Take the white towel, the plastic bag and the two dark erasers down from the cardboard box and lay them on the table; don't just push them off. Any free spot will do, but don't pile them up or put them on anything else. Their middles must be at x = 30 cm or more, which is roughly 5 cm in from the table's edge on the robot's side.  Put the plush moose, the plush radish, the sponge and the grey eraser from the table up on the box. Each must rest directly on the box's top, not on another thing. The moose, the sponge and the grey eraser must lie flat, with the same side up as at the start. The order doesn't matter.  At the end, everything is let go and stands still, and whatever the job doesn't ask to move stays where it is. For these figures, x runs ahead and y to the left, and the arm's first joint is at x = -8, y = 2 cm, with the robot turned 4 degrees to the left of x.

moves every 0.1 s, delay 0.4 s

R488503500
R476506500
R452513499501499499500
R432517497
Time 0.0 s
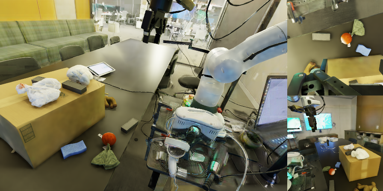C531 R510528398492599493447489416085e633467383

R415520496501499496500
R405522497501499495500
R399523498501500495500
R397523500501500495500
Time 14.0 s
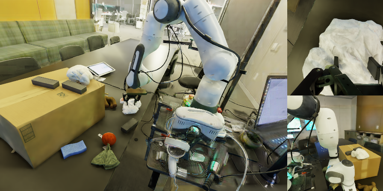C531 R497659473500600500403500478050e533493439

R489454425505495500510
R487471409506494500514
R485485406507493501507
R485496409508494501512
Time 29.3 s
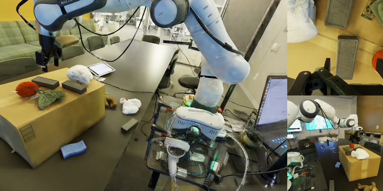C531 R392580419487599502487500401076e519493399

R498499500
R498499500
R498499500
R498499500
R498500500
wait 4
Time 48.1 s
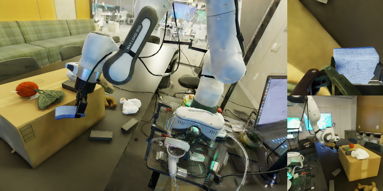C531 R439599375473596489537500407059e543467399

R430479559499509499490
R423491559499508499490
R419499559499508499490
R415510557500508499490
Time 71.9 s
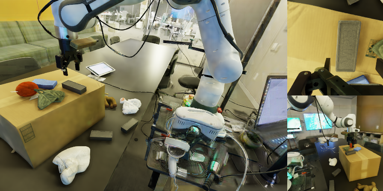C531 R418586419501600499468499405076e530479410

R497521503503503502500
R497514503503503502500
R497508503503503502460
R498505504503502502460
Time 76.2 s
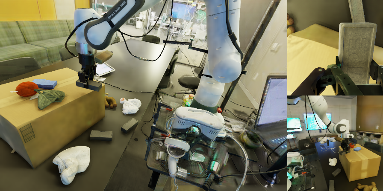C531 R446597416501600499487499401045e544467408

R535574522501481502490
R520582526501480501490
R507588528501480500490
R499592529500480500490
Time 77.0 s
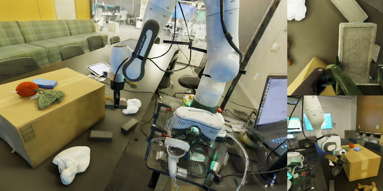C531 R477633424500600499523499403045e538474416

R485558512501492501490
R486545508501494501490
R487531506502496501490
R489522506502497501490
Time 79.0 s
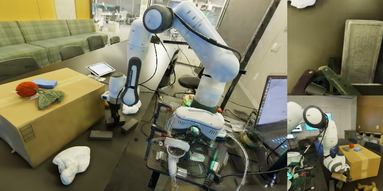C531 R473670433500600500542500409066e518504426

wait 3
R501488499
R501477499
R507457495500495500500
R513438491500489499500
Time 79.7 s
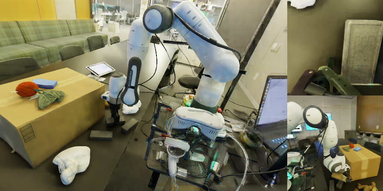C531 R473670433500600500542500409066e518504426

R531433480500478499508
R550435470500469498508
R564448464499465497508
R568459461499464497500
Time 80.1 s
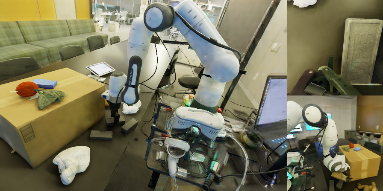C531 R472665432498600500544501410066e521499425

R556469468499471499500
R543476477500477500500
R526482488501486500500
R514486496501491500500
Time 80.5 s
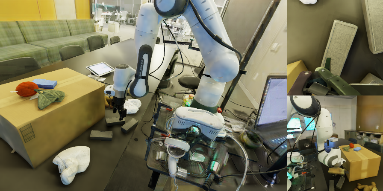C531 R484651423499600500569500427076e527486422

R507488500501494500500
R504490502501495500500
R504491502501496500500
R505491502501496500500
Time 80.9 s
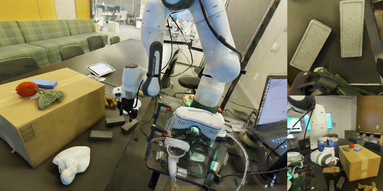C531 R493647417500600499579499439076e531481418

R505492502
R503494501
R502496500
hold
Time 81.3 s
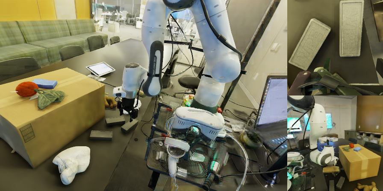C531 R494646417500600500581500441076e531480418

hold
hold
R500502501
R500502501
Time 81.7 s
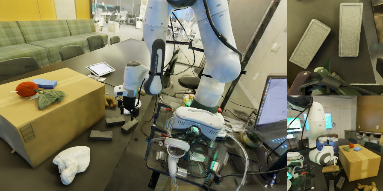C531 R494644418499600500582500443076e533478417

R500502501
R499502500
hold
R499502500
R499502500
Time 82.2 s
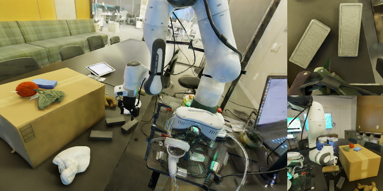C531 R495644418500600500582500443076e533478417

R499502500
R498512500
R498522500
R496541499
R494557497499501501500
R493563496
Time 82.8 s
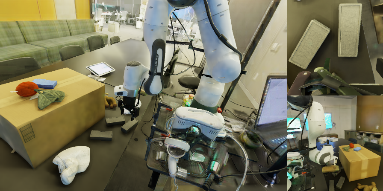C531 R495645418500600500582500443076e532479416

R493564497
R493554498
R493544499499502502500
R493531499499502502500
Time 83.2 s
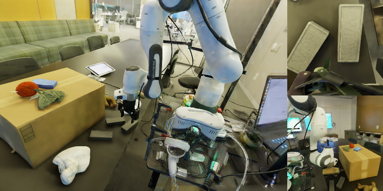C531 R495654418501600501582499443076e525486415

R493523499499503502500
R493515499499503503460
R494510498499503503460
R496507497499502502460
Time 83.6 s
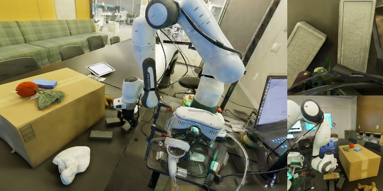C531 R495667417502600501583499444076e517498413

R497506497499502502460
R497506497499503502460
R497506497499503502460
R498494497499502501460
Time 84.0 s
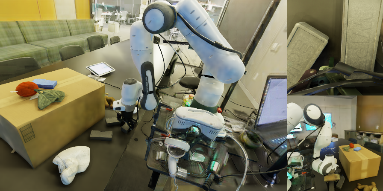C531 R494669418501600501583499444055e516501413

R498482497499502501460
R493457496499501501460
R487434496
R483420495
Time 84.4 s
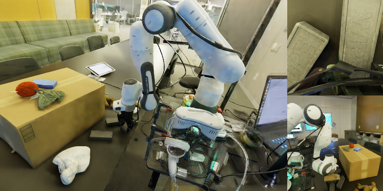C531 R494669418500600501582500442045e516501413

R483413498
R490426501
R498442502
R508464502501497497490
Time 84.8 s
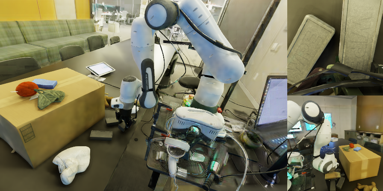C531 R488660416498600500581501442045e521494415

R513479501500497497490
R514488501500497497490
R513491502500497498490
R511491503500497498490
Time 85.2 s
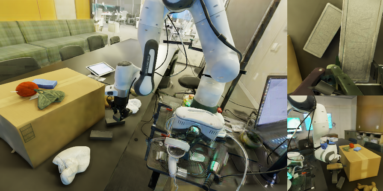C531 R481643416498600500580502439045e531481419

R510490502500497498490
R508490503501497499490
R505491502
R503494501
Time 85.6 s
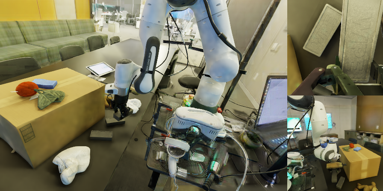C531 R483643416499600499580500440045e533479419

R501497500
hold
R499502499
R499503499
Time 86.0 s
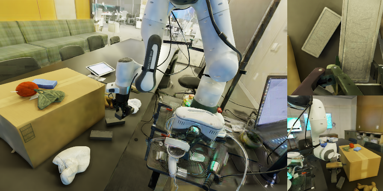C531 R484640416500600500581500442045e535477420

R499503499
R499503499
R499502500
R499502501
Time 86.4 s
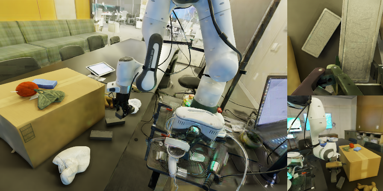C531 R485640416500600500581500442045e536476419

R499502502
R499502502
R499502501
R498502500
R498502499
R498502499
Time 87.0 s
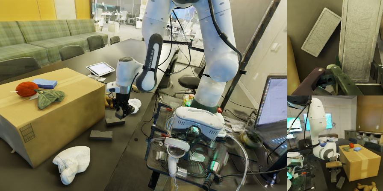C531 R485640416500600500582500442045e536476419

R498502499
R498502500
R497501500
R497501500
R498501500
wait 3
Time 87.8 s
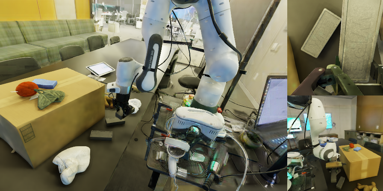C531 R485640416500600500581500442045e535476419

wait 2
R494490499
R489480499
R478459499
R472440500
R465424503
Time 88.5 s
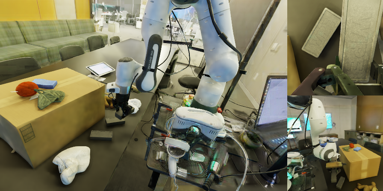C531 R484640416500600500581500442045e536476419

R462415506
R460415506501498498490
R458418506500497497490
R453427506499497497490
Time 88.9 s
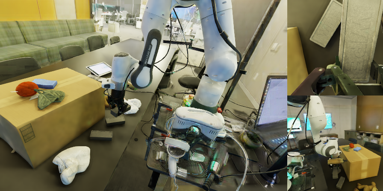C531 R474630415498600499580501440045e541472419

R447434507499497497490
R438448510498497497490
R430459512497497497490
R424481511496497497490
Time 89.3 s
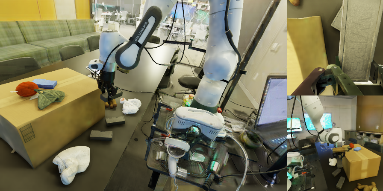C531 R459606417498600501580503440045e549465416

R420500511495497497490
R437526509496497497490
R454543507496497496490
R474545504497497496490
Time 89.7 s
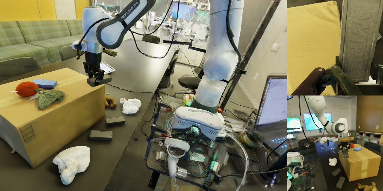C531 R439589421497600503579504439045e545468416

R487537501497498497490
R493523500498498498490
R495512500
R496503500499498500521
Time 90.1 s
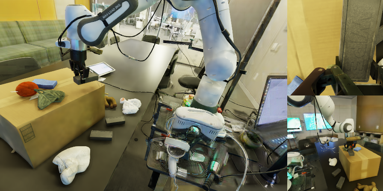C531 R424598423498600501580502440045e534478421

R496500500499498500521
R497501499499498500521
R497501499499498500514
R498501499499498500506
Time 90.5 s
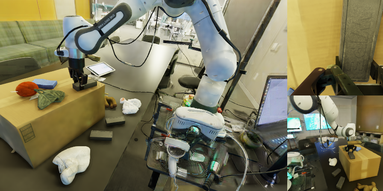C531 R423604423500600500580500440045e530484422

R498500500
hold
hold
hold
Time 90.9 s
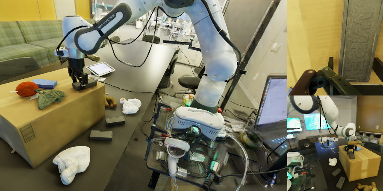C531 R423604423500600500580500440066e530484422

hold
hold
R501500498
R501500498
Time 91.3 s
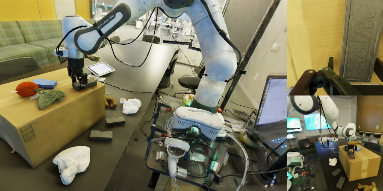C531 R422604424499600500581500441066e529484422

hold
hold
hold
hold
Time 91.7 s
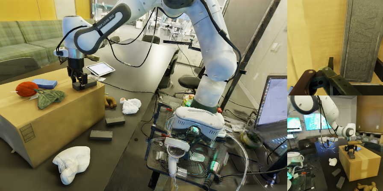C531 R422604424499600500581500442066e529484423

hold
R501488500
R501476500
R507457511500503500500
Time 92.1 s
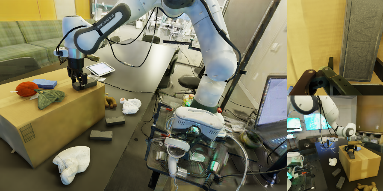C531 R422604423499600499581500442066e530484422

R515441521500506500500
R529447544499511500500
R541461563499515501500
R551484576499518501495
R557501580498519501495
R555519575498519502495
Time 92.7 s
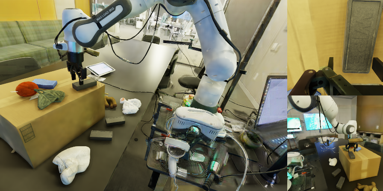C531 R422593428498600498578500437066e533480423

R551529569499519503500
R545543560499519503500
R540553552499519503500
R533565545499520503500
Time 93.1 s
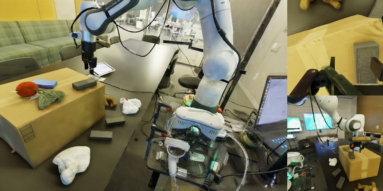C531 R433590453497600496565499424061e541476428

R527573540499521504500
R522579535499522504500
R519582532498522504500
R515577527498521504500
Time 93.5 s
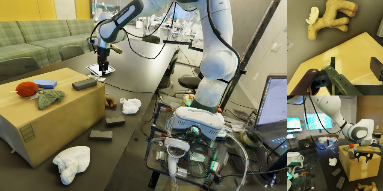C531 R446604473494600496550499413060e543478435

R511570525499520504500
R504552519499516504500
R499537514499513503500
R495519508499509503500
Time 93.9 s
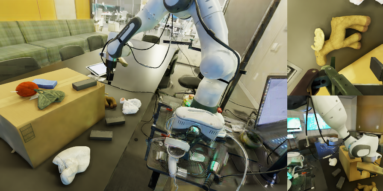C531 R453628485490599496532499405060e539488443

R494507504500506502500
R494500502500505502500
R496498500500504502500
R497499499500504501500
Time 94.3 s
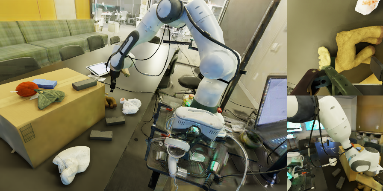C531 R456643490488599497521499402060e536497448

R498500498500504501500
R498500498500503501500
R499500498
R500500497
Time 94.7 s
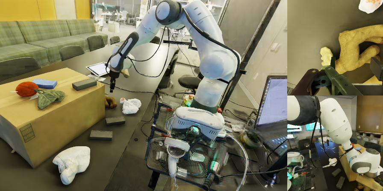C531 R455643491487599497520500402060e536499449

R501501498
R502500498
R503500499
R503500500
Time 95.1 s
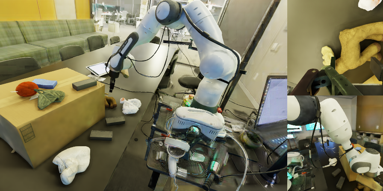C531 R454643490486599498517500401060e536499449

R502499500
R502499500
hold
hold
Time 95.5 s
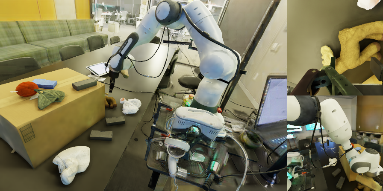C531 R454643490486599498517500401060e536499449

hold
hold
R497509499500497500500
R494520499500494500500
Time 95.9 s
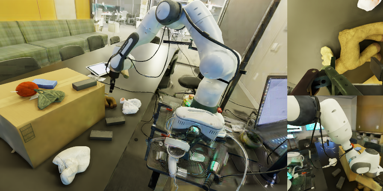C531 R455643490486599497517500401060e536499449

R491536498500492500500
R487550499500491500500
R484557502500493501500
R483559505500495501500
R483550506501496501500
R484541507501497501500
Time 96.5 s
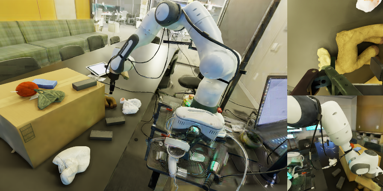C531 R455649488487599497521499402060e535503450

R486530508502497501500
R488522508502497500500
R490515508502496500460
R492510508502496500460
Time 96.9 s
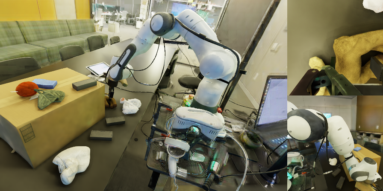C531 R453663487487599495523498403060e532514452

R494508508502496499460
R496508507502497499460
R497508506501497499460
R497508506501497499460
